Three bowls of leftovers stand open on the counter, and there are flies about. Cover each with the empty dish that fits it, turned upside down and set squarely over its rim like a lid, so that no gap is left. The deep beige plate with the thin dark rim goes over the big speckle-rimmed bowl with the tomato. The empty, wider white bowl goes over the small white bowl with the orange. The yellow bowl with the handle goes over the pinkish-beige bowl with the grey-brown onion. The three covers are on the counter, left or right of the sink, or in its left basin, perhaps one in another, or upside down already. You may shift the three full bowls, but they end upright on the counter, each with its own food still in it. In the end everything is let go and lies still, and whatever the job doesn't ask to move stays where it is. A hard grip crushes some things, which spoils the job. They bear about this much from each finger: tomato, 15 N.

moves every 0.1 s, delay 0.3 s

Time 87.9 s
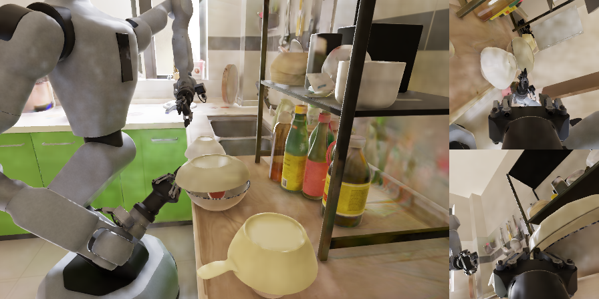C520 R476578431563447556577532444007e355565389 L462563493503530405467410471059e447451591

R504510497
R504509497
R503508497
R502507498
R501505499
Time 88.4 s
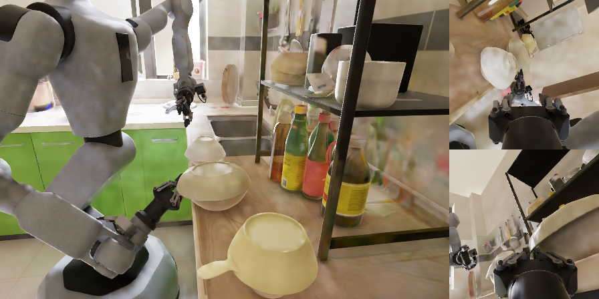C520 R477583430563447556577531444007e358567390 L462563493503530405467410471059e447451591

R500503499
R500502499
R500502499
R500502500
R500502499
R500502499
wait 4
R500502500
R500502500500500500514
R499502501
R499500501500500499505
R499498502
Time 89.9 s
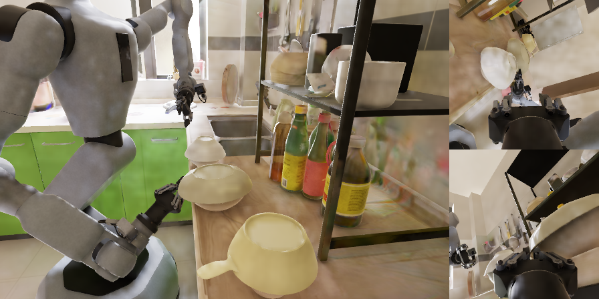C520 R478585429563446556577531444008e360568391 L462563493503530405467410471059e447451591

R498502502497500501500
R498505502494499503500
R495507502492498504500
R495508502491497505500
R494509503491497505506
